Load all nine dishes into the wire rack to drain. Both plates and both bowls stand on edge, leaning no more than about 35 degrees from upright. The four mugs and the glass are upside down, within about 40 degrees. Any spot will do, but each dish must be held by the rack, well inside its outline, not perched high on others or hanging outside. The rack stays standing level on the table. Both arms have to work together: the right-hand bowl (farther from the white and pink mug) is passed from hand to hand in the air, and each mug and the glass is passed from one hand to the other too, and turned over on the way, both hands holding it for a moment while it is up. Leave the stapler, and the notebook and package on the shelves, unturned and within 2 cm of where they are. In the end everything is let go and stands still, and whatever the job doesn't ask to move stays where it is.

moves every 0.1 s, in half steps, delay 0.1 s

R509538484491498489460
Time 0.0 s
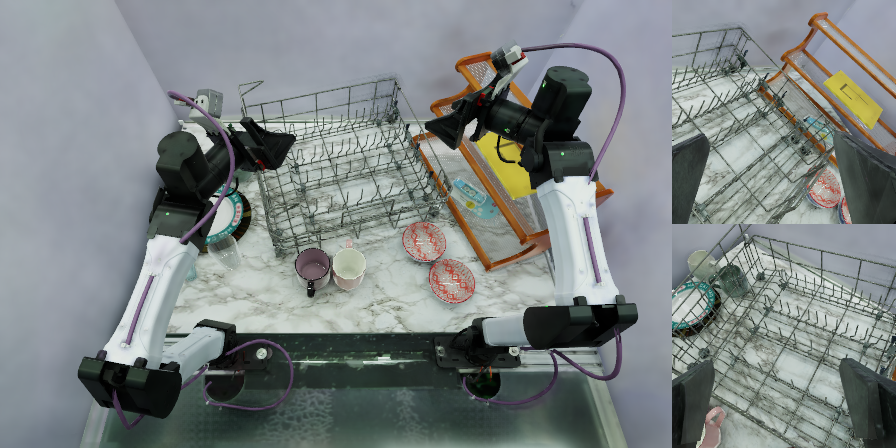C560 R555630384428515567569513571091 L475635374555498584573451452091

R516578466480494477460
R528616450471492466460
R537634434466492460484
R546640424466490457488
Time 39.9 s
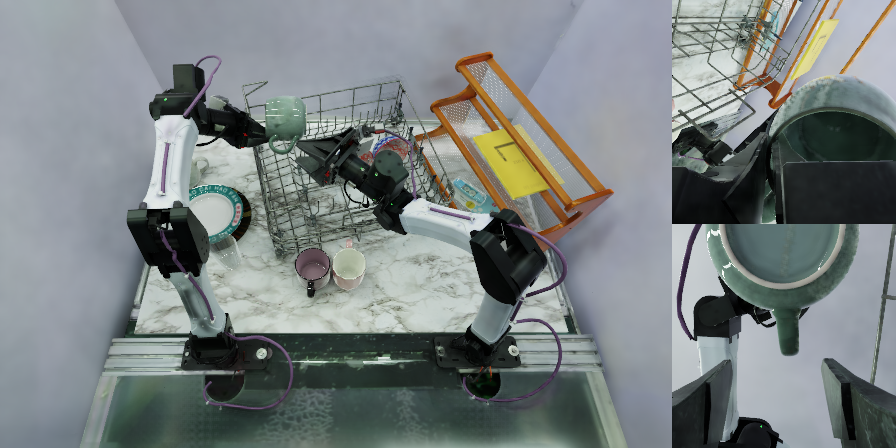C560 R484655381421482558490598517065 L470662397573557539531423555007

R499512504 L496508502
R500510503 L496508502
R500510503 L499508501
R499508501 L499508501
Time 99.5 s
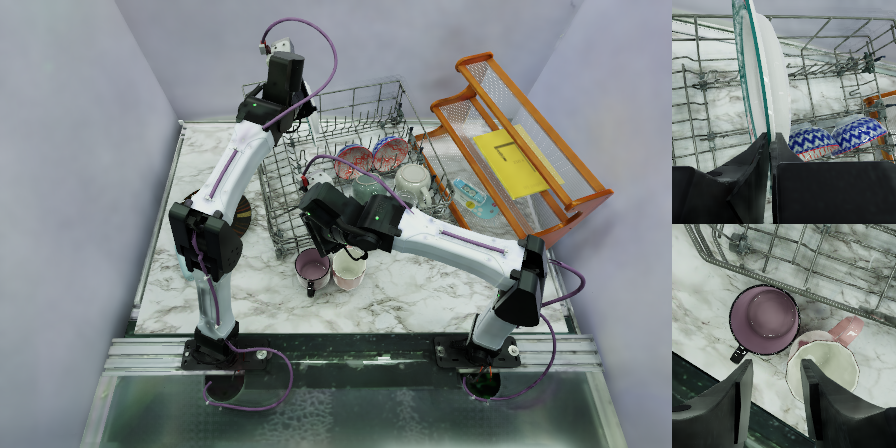C560 R496685342461578549582504558036 L485662423511547588594467506005

L473518516511500491496
L468508517513498488496
L468510517512498489496
L474514514511498491496
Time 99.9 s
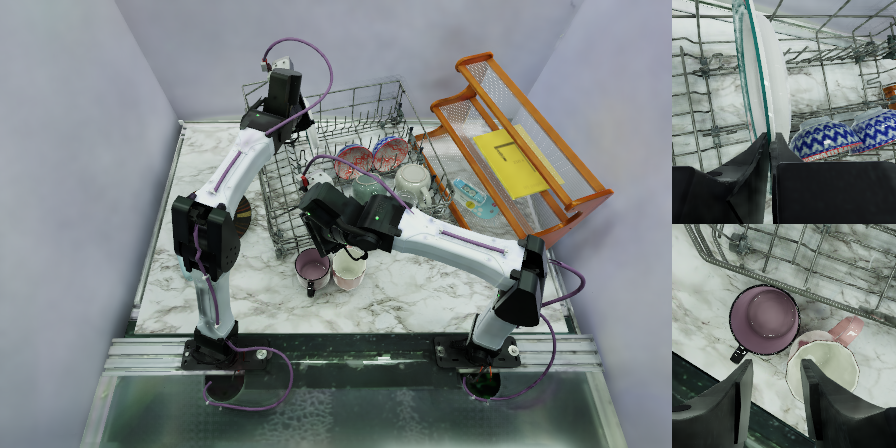C560 R496685342461578549582504558036 L483675425512551585594466507005

L478514513509500492496
L485504508508500494496
L488500508507500498496
L491500508507498501496
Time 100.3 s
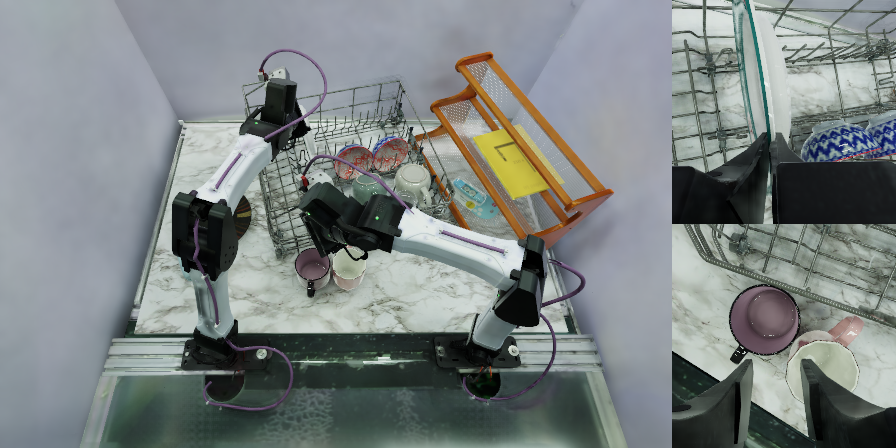C560 R496685342461578549582504558036 L481682426513551585593465507005

L491508508506498502496
L489518506503498505496
L490520505
L496518504499498510496
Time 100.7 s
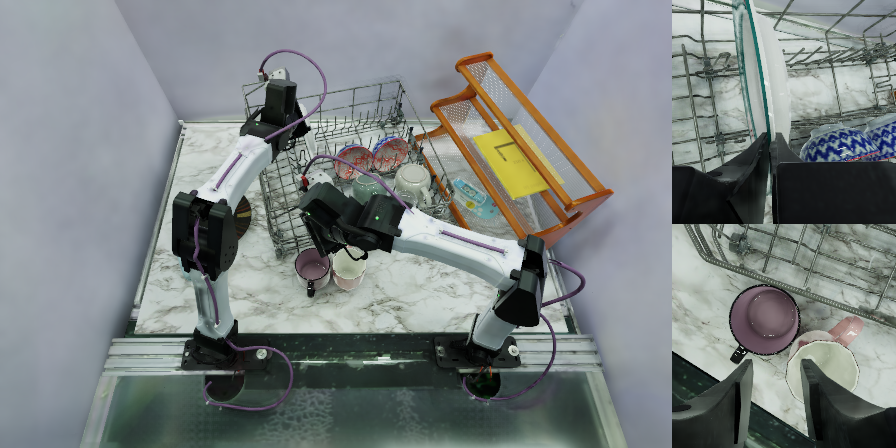C560 R496685342461578549582504558036 L481682427513550586593464507005

L502516504497498513496
L504518504497498516496
L506512505497498516496
L510500504498500514496
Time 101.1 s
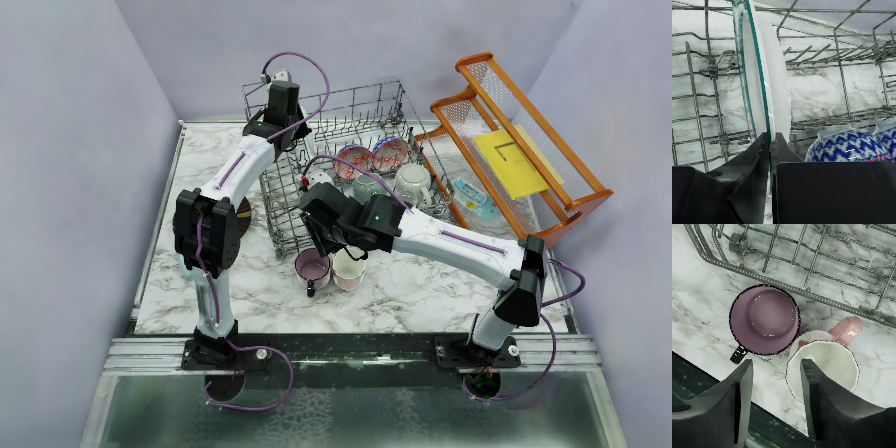C560 R496685342461578549582504558036 L481685427510552585594468508005

L504492504501500511496
L500488506502500507496
L497490503503500505496
L497490503
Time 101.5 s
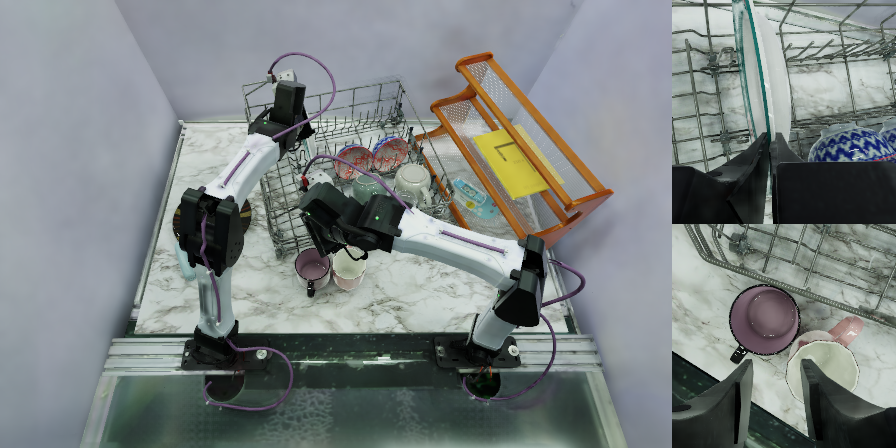C560 R496685342461578549582504558036 L482686428508553584595471509005

L497490503
L497490503
L497492503
L497494503
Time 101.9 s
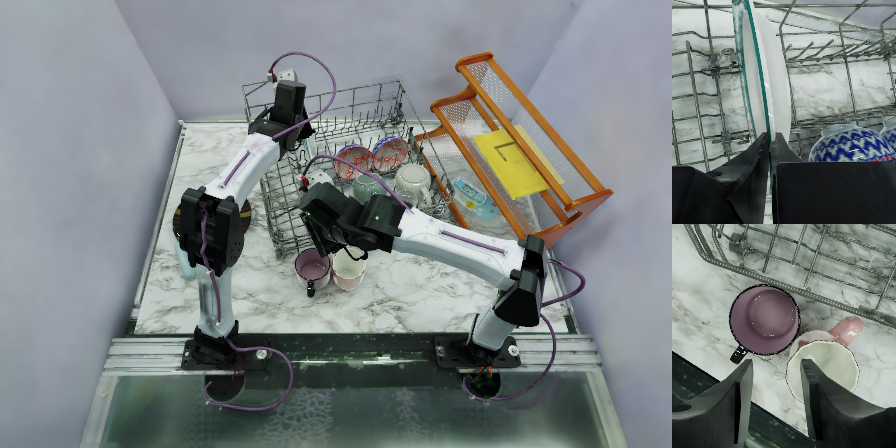C560 R496685342461578549582504558036 L483685428508553584596472508005

L499498501
hold
hold
hold
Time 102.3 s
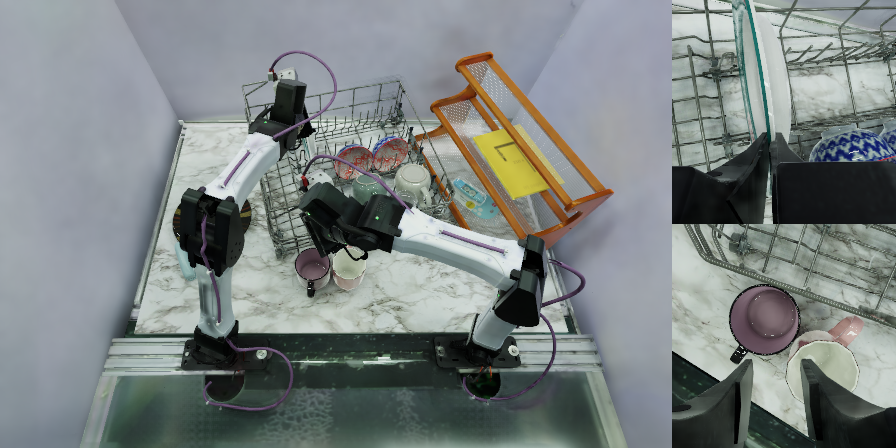C560 R496685342461578549582504558036 L483684428508552585596473508005

hold
L500502500500500500517
L500500500500500500517
R481514491499500499500 L491490471492500503515
R464528484498500496500 L480502432478500507500
